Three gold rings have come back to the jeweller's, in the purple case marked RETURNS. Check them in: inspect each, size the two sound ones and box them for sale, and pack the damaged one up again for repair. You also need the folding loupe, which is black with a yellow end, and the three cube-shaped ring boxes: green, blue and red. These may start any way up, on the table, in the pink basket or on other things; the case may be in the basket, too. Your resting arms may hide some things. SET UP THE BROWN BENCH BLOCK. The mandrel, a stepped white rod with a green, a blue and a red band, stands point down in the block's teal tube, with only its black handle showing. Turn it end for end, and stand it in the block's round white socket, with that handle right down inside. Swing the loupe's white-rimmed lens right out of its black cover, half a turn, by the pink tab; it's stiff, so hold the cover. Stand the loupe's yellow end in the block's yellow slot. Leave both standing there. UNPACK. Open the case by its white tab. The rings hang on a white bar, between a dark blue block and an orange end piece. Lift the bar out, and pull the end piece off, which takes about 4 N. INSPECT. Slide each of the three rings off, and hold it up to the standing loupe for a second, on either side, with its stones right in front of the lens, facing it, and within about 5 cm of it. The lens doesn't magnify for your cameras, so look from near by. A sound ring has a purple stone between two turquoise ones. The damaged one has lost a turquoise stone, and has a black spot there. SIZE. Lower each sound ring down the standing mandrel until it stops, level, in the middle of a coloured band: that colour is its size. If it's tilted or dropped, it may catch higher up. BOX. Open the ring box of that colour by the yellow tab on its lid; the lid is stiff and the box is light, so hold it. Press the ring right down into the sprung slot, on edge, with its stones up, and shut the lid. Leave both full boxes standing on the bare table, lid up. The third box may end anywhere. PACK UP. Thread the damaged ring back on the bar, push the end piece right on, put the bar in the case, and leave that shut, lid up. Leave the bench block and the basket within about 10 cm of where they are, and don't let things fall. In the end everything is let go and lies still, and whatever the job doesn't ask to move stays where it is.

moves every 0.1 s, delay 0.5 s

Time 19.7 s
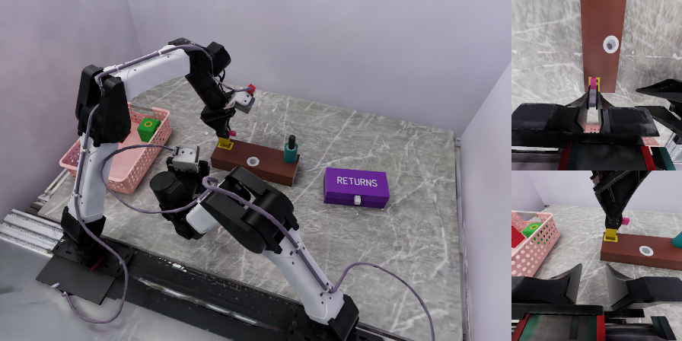C552 R459682400515509598599500485050 L479675422547587483468498405018

hold
hold
L500502502500500498490
L500504503500500495490
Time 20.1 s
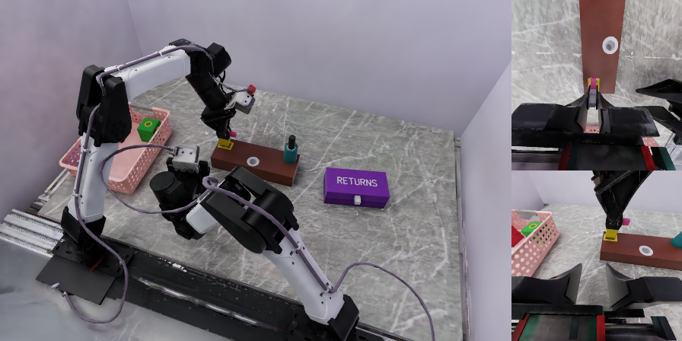C552 R460683400515509598599500485050 L479676422547586482468497405018

L501505503501500494490
L500505506501500495490
L499502508503499496490
L499503508504500498490
L500503508504500498490
L500503508504500499490
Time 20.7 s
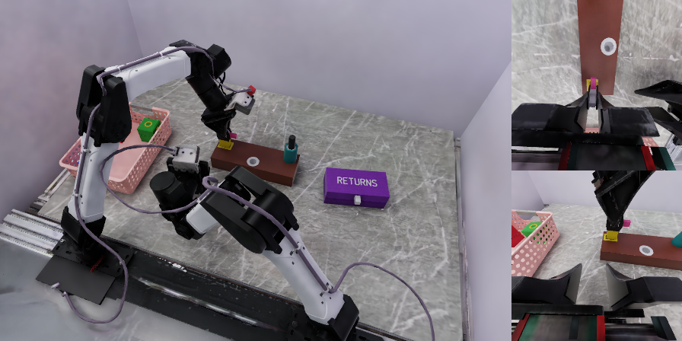C552 R459683400515509598599500485050 L480677421548585479468495405018

L500503508504500499490
L500503508504500499490
L500503508504500499490
L500503508504500499490
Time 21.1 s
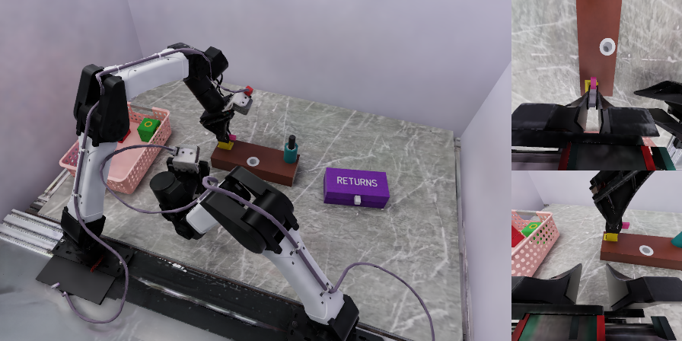C552 R459683400515509598599500485050 L479678421551583478468494405018

L500503508504500500490
L500503508504500500490
L500500506503500500490
L500498505
L500495507503500499490
L501493508503501498490
